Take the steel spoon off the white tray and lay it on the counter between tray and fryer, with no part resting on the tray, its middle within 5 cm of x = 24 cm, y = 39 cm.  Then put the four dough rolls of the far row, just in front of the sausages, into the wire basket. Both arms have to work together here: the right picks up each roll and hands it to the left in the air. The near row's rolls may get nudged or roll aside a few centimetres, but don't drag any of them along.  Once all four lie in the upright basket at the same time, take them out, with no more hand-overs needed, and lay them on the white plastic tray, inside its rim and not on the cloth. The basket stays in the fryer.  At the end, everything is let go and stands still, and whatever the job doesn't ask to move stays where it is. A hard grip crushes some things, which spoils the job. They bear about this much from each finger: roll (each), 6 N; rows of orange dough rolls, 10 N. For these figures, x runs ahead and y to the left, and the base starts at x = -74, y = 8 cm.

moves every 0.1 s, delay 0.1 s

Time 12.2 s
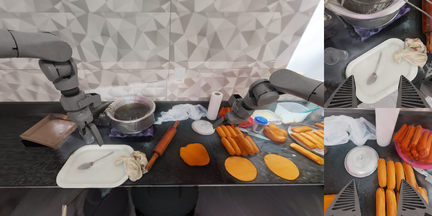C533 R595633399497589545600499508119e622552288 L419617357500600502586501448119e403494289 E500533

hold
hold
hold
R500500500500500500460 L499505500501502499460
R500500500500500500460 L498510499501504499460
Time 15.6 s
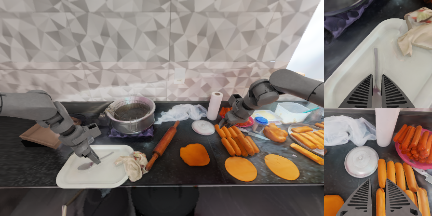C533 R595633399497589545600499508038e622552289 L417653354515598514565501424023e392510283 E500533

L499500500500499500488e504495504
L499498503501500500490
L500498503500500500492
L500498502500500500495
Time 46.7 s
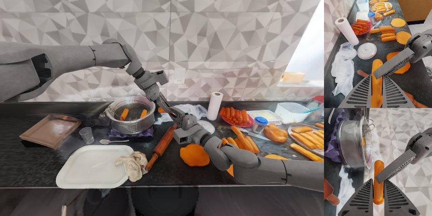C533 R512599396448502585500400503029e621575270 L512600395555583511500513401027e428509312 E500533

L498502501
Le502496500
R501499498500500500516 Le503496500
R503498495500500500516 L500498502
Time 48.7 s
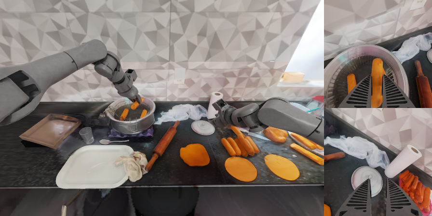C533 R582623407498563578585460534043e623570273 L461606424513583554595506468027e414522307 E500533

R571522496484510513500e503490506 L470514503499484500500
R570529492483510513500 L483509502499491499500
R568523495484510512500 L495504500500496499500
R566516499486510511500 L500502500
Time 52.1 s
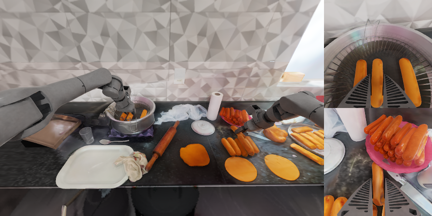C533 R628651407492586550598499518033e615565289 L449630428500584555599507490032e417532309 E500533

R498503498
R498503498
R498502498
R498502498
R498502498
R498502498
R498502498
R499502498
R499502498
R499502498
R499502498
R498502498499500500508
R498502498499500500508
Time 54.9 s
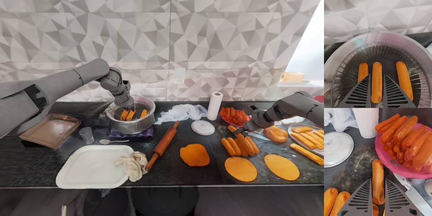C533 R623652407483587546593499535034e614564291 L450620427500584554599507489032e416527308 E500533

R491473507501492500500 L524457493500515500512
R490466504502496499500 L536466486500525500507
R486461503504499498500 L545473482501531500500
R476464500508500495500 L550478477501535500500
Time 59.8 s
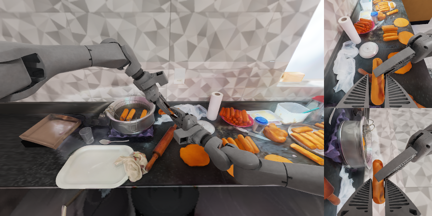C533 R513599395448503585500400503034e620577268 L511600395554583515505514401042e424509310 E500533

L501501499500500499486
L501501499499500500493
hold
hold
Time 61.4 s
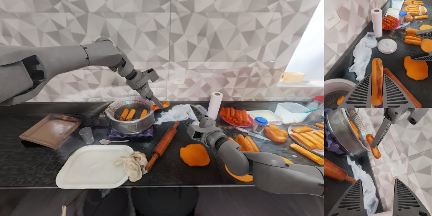C533 R538600391470516594531408525098e627571259 L498601410549582530544506410030e423511310 E500533

R544515502482517516513 L460508521494471498500e491515499
R544514503483517515500 L459516515494471497500
R544510505483517515500 L457516512495471498500
R545510506483518515500 L454519508495471498500
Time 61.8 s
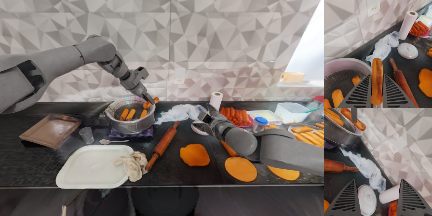C533 R556604394487534593558427535118e627571261 L483602419538582543577499436030e419517309 E500533

R544509507484517515500e489511514 L454521504496471498500
R536508505487514512500e489511513 L454523502497472499500
R527515500487511510500 L456523501497473499500
R517507502493507506500 L465519502498479499500
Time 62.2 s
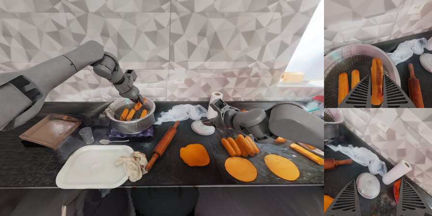C533 R571607396498552585578447534118e624573266 L466606422521583553595495471030e413526306 E500533

R510498504498504503500 L475515501498485499500e494507496
R504500501e504492503 L489507500499492499500e497499498
R503500500e506490502 L494500502500496500500
R504496502 L499497502
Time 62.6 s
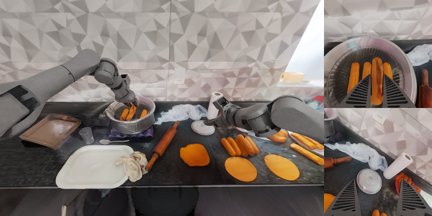C533 R574609396499556583582452533118e623573268 L457612422511584554599494489030e411530305 E500533

R502497502
hold
hold
hold
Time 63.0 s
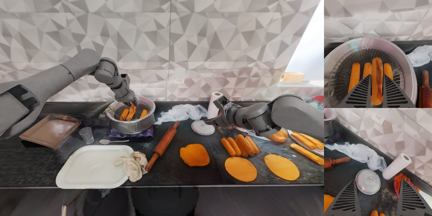C533 R575608397500556583582452532118e624571268 L457611422511583554599494490030e411529305 E500533

hold
hold
L501504502
L502508504500501499500
L503519506
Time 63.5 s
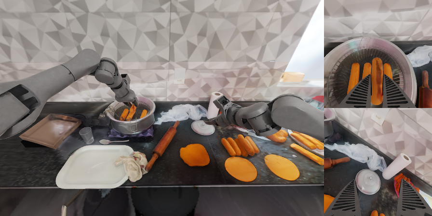C533 R575608397500556583582452532118e624571268 L458612423512583554599493489030e411530305 E500533

L503529507
L504536504
L505537503
L504532501
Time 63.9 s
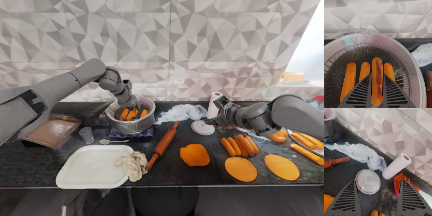C533 R575608397500556583582452532118e624571268 L459622426512583554599493489030e414533307 E500533

L503525500
L501515499
L500510499
L500505499500500499509
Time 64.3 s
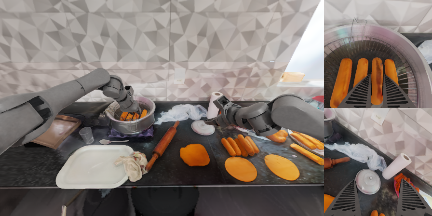C533 R575608397500556583582452532118e624571268 L460630426512583554599493489030e415536308 E500533

L499503499500500499509
L498497499500500500506
L498493499
L498481497
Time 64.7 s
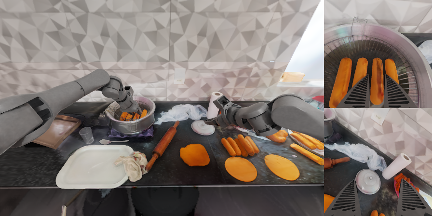C533 R575608397500556583582452532118e624571268 L460630426513583554599492489038e415536307 E500533

L497471495
L495468490
L494469485500500502500e484498490
L494478486e487500491
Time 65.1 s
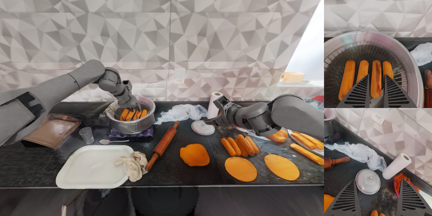C533 R575608397500556583582452532118e624571268 L459618423512583554599492489038e412533305 E500533

L497492486
L497499492
L498500497
L499502498
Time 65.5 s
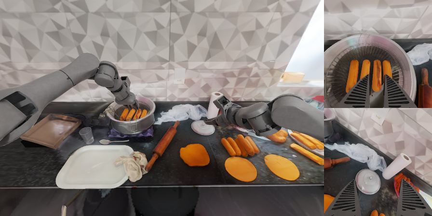C533 R575608397500556583582452532118e624571268 L458614420511583554599493489038e408533303 E500533

L499502498
L499502498
L499502498
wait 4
L500503503
L501506505
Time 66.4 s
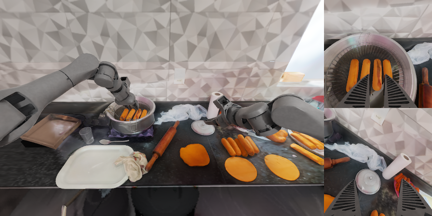C533 R575608397500556583582452532118e624571268 L458614420512583554599493489038e409533303 E500533

L502514510500502500500
L504520515
L504523515
L506523514501501500500
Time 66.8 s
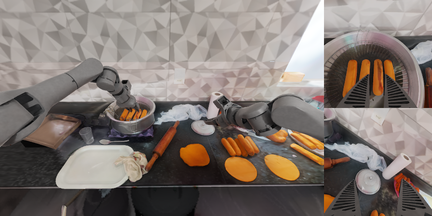C533 R575608397500556583582452532118e624571268 L458621423512584553599493487038e412534305 E500533

L504521509
L503520504
L502515502
L501512501
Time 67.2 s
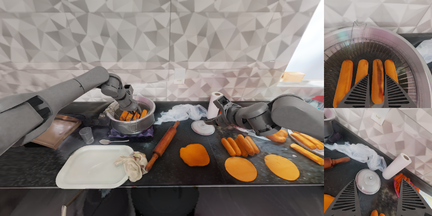C533 R575608397500556583582452532118e624571268 L459628426513583554599493487038e415536307 E500533

L501507501
L500505501
L499504501
L499503500
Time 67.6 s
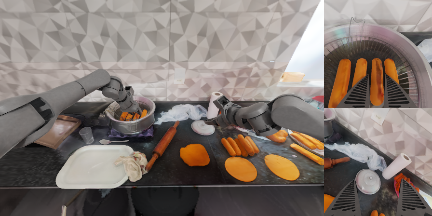C533 R575608397500556583582452532118e624571268 L460630426513583554599493487038e416537308 E500533

L498502500500500501491
L498502500500500501491
L498502500500500501494
L499501501
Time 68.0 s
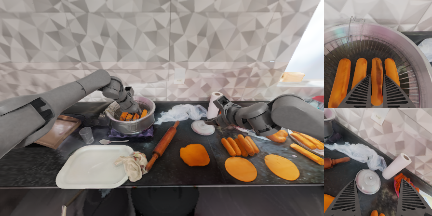C533 R575608397500556583582452532118e624571268 L460631426513583554599493487030e416537308 E500533

L499498501
L498494500
L497481500
L499469501
L499456503
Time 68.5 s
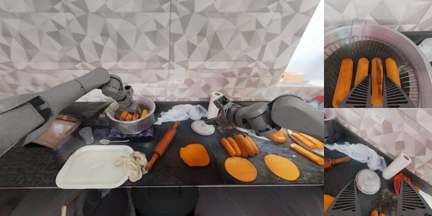C533 R575608397500556583582452532118e624571268 L459628426512584554599494487030e415536308 E500533

L498450503
L493452497501503499500
L489457491501506499500
L481470478500511500500
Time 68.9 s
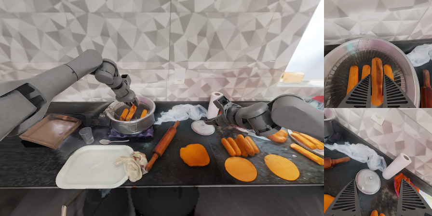C533 R575608397500556583582452532118e624571268 L457612425514584553599494484030e412529306 E500533

L475479469501515500500
L466489460501518501500
L462496455501520501500
L462497453500520501500
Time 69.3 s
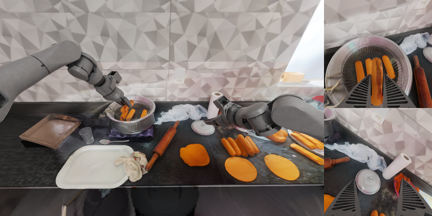C533 R575608397500556583582452532118e624571268 L448606411525583549592495462030e400524295 E500533

L462494453501520501500e469482457
L465494455501520500500e474485458
L467493458502520499500
L472503457501519499500
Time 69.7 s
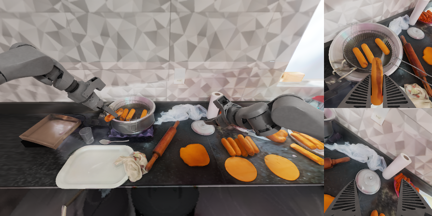C533 R575608397500556583582452532118e624571268 L435607392538584539577495436030e389519280 E500533

L476512455501519499500
L480520455500518499500
L482527454499518499500
L483529453499518499500
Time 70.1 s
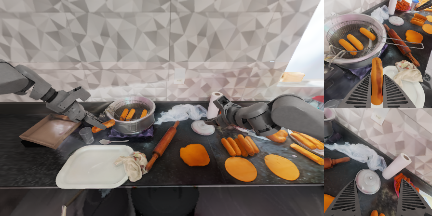C533 R575608397500556583582452532118e624571268 L426613373547584528557495418030e384520268 E500533

L482530453499517499500
L482530453499517500500
L482530454499518500500
L483530454499518499500
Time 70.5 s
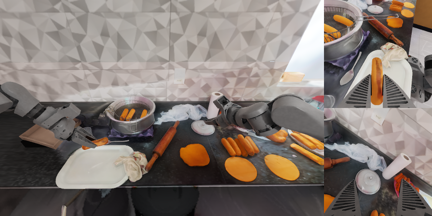C533 R575608397500556583582452532118e624571268 L420625355553584513535493406030e382523264 E500533

L483530454499517499500
L485525461499514499500
L488519469499512500500
L493512480499508500500
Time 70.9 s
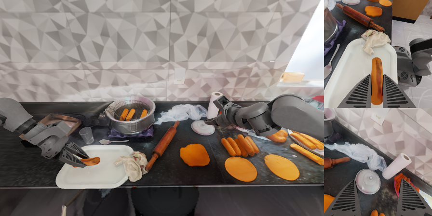C533 R575608397500556583582452532118e624571268 L414636337556583500513491401030e382526264 E500533

L497503493501504500500
L500496504
L500497503
L500498502
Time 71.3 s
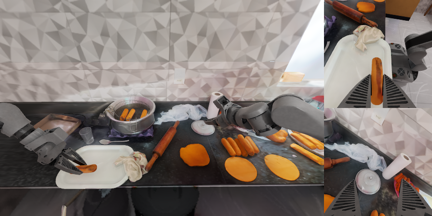C533 R575608397500556583582452532118e624571268 L413639333555583496508490401031e382527265 E500533

L500498502
L500498501
L501498501
hold
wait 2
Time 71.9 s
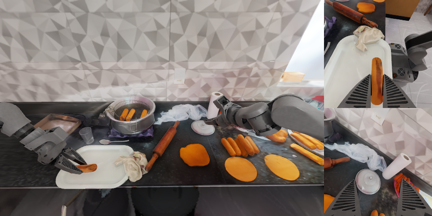C533 R575608397500556583582452532118e624571268 L413639333555583497508491401031e382527265 E500533

hold
L500504500
L499508500
L499517498
L500523497
L501523497
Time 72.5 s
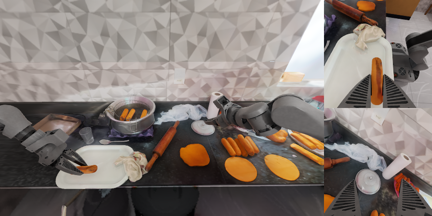C533 R575608397500556583582452532118e624571268 L412642334555583497508492401031e383528266 E500533

L501520497
L501513498
L502507498
L502503500499500499506
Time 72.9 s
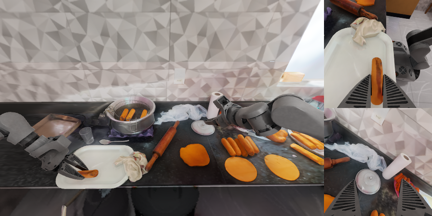C533 R575608397500556583582452532118e624571268 L412649333555584497507491401031e384530269 E500533

L502501500499500499506e502498506
L502496500
L501485509
L502474509501498499500
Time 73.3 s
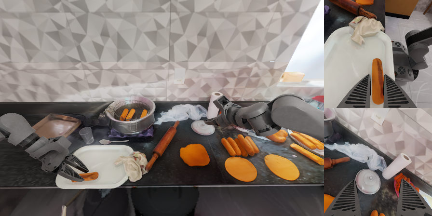C533 R575608397500556583582452532118e624571268 L412649332555583495507490401035e384529270 E500533

L502465510501497499500
L507457524501492500500
L511454535501488500500
L518456549502482500500
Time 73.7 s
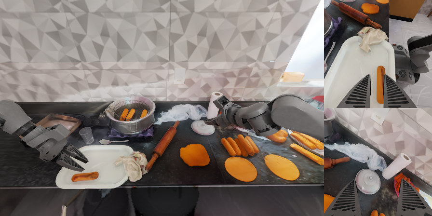C533 R575608397500556583582452532118e624571268 L413637337555583499512491401035e383525266 E500533

L521460558502478500500
L523461562502476501500
L524462563502476501500
L525464562502476501500
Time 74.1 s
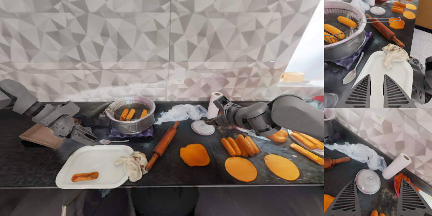C533 R575608397500556583582452532118e624571268 L421620362551584519544494410035e383519266 E500533

L526467561502476501500
L529477560502475502500
L532486559502474503500
L535498555502473504500
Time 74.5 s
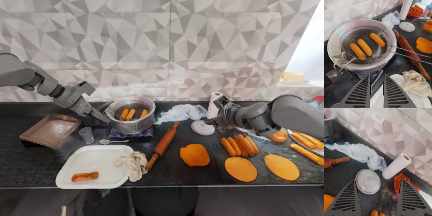C533 R575608397500556583582452532118e624571268 L430607388539583540574498432035e387515274 E500533

L536509553501471505500
L535519553500469505500e536516554
L537524555499467504500e547522560
L533527546498471503500e547522555
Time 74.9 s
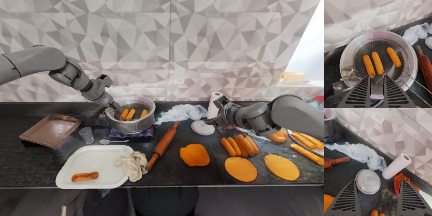C533 R575608397500556583582452532118e624571268 L439607409520582554592504461035e395517288 E500533

L530527537498475502500e546521547
L523521520498485501500e532515529
L514512505499495500500
L504504500
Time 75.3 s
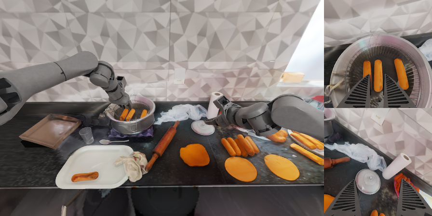C533 R575608397500556583582452532118e624571268 L447614421502583556599506486035e407522302 E500533

L503503499
L503502499
L503502499
L502502498
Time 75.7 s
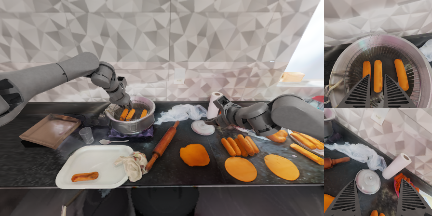C533 R575608397500556583582452532118e624571268 L447614421502583556599506487035e408523303 E500533

L501502499
hold
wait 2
L501503502
L501506505
